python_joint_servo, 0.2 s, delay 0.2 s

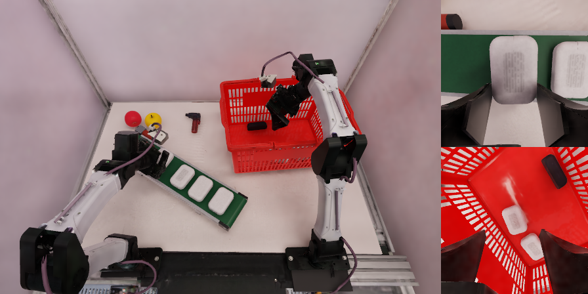R joints 6 127 139 -88 -29 -51, 432 -202 207, 16 51 -84, 88 -47 -11, 78. L joints -8 67 43 -21 12 20, 305 236 127, 65 -32 -69, -52 -85 -9, 60. Camera -140 -8 872, 56 2 -83, 0 -100 -2
right.servo_j([0.096, 2.221, 2.426, -1.538, -0.511, -0.890])
right.gripper.move(0.078)
left.servo_j([-0.147, 1.170, 0.757, -0.372, 0.210, 0.352])
left.gripper.move(0.060)

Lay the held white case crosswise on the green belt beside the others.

right.servo_j([0.030, 2.281, 2.382, -1.572, -0.392, -1.255])
left.servo_j([-0.135, 1.173, 0.733, -0.331, 0.272, 0.354])
left.gripper.move(0.019)
